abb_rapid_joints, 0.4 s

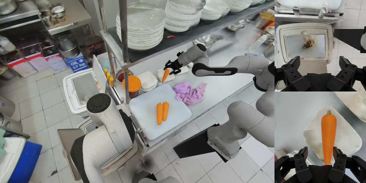R joints 96 -79 -100 -124 -83 133 46, 607 -306 106, 34 34 -87, -73 -49 -48, 56. L joints 1 -40 0 -153 0 113 45, 332 309 296, -1 0 -100, -100 -2 1, 85. Camera 149 305 946, 43 -28 -86, -52 -85 2
T_ROB_R: MoveAbsJ [96.1,-79.5,-100.3,-123.9,-82.6,133.0,46.5], vmax, fine, tool0;
T_ROB_R: g_MoveTo 56.3;
T_ROB_L: MoveAbsJ [0.9,-39.6,0.0,-153.3,-0.2,113.1,44.5], vmax, fine, tool0;
T_ROB_L: g_MoveTo 84.9;

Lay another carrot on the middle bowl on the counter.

T_ROB_R: MoveAbsJ [97.5,-70.4,-93.6,-134.6,-80.4,124.9,54.5], vmax, fine, tool0;
T_ROB_R: g_MoveTo 56.0;
